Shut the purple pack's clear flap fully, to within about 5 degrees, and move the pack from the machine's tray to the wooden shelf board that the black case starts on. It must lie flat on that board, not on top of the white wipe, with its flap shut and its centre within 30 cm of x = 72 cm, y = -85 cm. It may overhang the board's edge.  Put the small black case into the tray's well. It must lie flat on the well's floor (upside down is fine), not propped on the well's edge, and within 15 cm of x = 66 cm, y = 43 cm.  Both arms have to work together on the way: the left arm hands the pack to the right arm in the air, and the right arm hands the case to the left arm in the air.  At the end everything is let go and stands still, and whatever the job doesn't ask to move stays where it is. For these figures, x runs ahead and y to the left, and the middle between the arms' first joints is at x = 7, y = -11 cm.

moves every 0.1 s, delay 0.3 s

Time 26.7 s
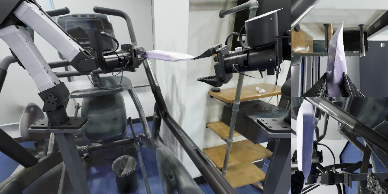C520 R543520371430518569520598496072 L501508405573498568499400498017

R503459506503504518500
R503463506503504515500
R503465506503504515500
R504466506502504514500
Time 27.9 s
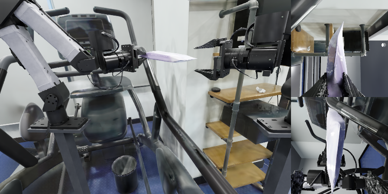C520 R543510373431502573503600500072 L501508405573499568499400498017

R499502499
R499502500
R499502500
R499502499
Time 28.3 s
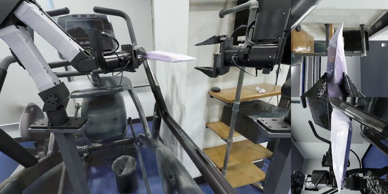C520 R543509373431500573501600500071 L501508405573499568500400498017

R499502499
R499502499
R499502500
R499502500
R495503504
R491503510
R483502519500500500493
R475500524500498501493
R472496523500497503488
R473491519500495506492
R478487512501495507493
R483488508501496507500
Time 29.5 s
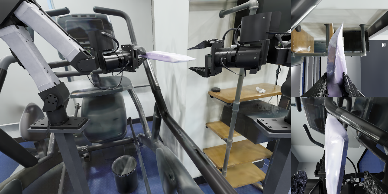C520 R538513382435506575508600499061 L501508405573499568500400498017

R490490503501496506494
R495492501501497505495
R497493500500498505500
R498494500500499504500
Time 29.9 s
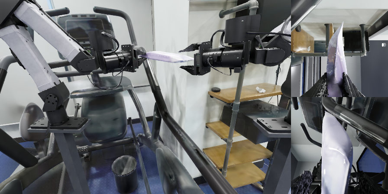C520 R532512385432505574506600499052 L501508405573499568500400498017

R498494500500499504500
R498495500500499504500
R499496501500499503494
R499497501500500503494
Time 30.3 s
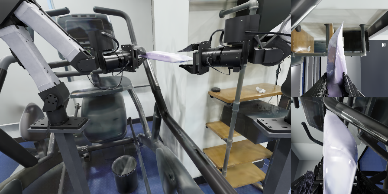C520 R532511385432504573505600500050 L501508405573499568500400498017

hold
hold
hold
hold
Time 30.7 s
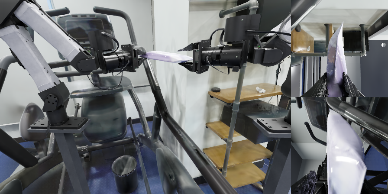C520 R532510385431501572502600500044 L501508405573498568499400498017

R500502500500500499492
R501502500500500499492
hold
hold
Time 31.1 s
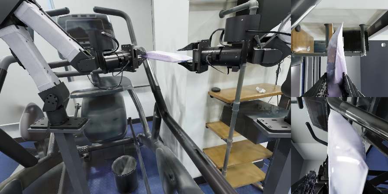C520 R531509385431501572501600500040 L501508405573498568499400498017

hold
hold
R501502500500500499464
R500502500500500499464
R500501500500500499481 L501505500499500503485
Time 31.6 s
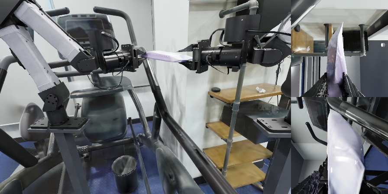C520 R531509385431501572501600500036 L501508405573498568499400498017

R500503500501500498483 L501507500499500503485
R500503500501500497483 L501507500499500503485
R500503500501500497484 L501507500499500503490
R500503500 L500507500499500503490
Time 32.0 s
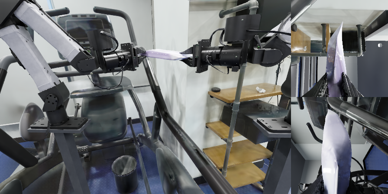C520 R532509385431500573499600499017 L501507405573496568496400498016

R500503500 L500507500499500503490
R500503500 L501506500499500503490
R500503500 L501506500500500503490
R500503499 L500506500500500503490
R500503499 L500506500500500503490
R500503499 L500505500500500503490
R500502499 L500505500
R500502499 L500504500
L500503500
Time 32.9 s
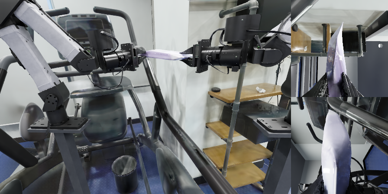C520 R532509385431500573500600499017 L501507405573497568497400499016

L500502500
hold
hold
hold
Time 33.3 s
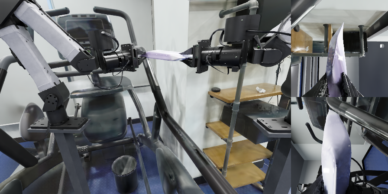C520 R532510385431501573501600499017 L501508405573498568498400499016

hold
hold
hold
L501499499501500500540
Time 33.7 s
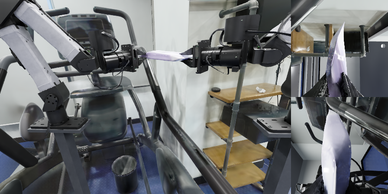C520 R532510385431501573502600500017 L501508405573499568499400499016

L501499499501500500540
L500496499500500498530
R500492500497500508490 L499491501500500495500
R500491500497500509490 L499489501500499494500
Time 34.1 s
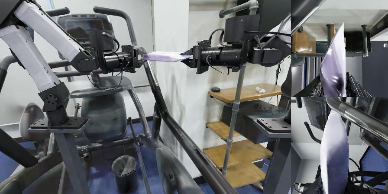C520 R532512385432505573509600502017 L501510405573501568504400498054

R500491500497500508490 L499490501500500494500
R500491500498500508490 L499490500500500494500
R500491500499500507490 L499490501500500494500
R500492500500500505490 L492492493499500495463
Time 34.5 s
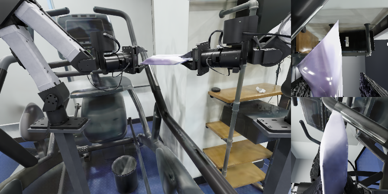C520 R532512385432505573508600501017 L501511405573502568504400498056

R500494500500500503490 L485496487499500497463
R512500505498501500490 L473498477499500498514
R525507511497504495490 L464501469499500499531
R548510520494508493490 L466508476499498502528
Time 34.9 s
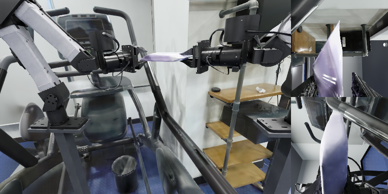C520 R531508385430499572499600500017 L500508404573499568500400498022

R562511523491509493490 L472519488499495507512
R570514521489509492490 L483527499499494511507
R569521516487508490490 L490529502500495512500
R568532509485507487490 L493526504500496511500
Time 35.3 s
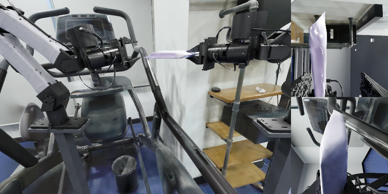C520 R544507391436502577499600497017 L492501393576490565488401498063

R567539504482507486490 L494525503500497511500
R565539496481507486490 L495524502500497510500
R562534490481507488490 L495523502500497510500
R553525481483507490490 L496519501500498508500
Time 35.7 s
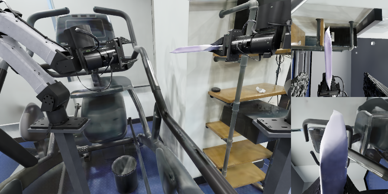C520 R571506398451509587500599490016 L490503393574492566490400498064

R547516476486506492490 L498513501500499506500
R537510472489505493490 L499507500500500504500
R532509472490506494490 L499503500
R524509473491505495490
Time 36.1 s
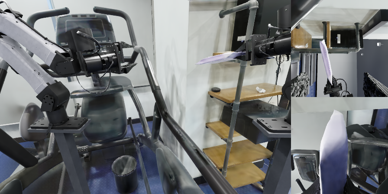C520 R595515396470526592503596473016 L489508394573497568498400498064

R519508475492505495490
R519509480494506495490
R517509483495505495490
R523509488497506494490
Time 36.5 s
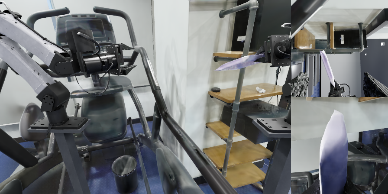C520 R611519390491538592500592462016 L489508394573499568500400498064

R527509493498505493490
R537509498499503494490
R548510502500502494490
R557512506503499494490
